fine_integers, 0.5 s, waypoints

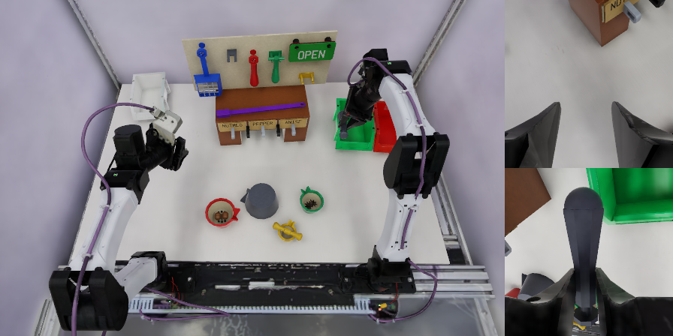R 438 -243 151, 25 21 -95, -27 -92 -28, 20. L 326 249 198, 79 -40 -47, -50 -86 -10, 49. Camera -166 14 957, 49 3 -87, 1 -100 -3
43762,-24326,15071,-28351,4471,-3097,1983,32634,24878,19765,24318,-7432,15117,4913

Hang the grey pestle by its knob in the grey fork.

38856,-16077,20579,-25730,5962,-1049,480,33306,21111,20440,21384,-9776,17207,4934
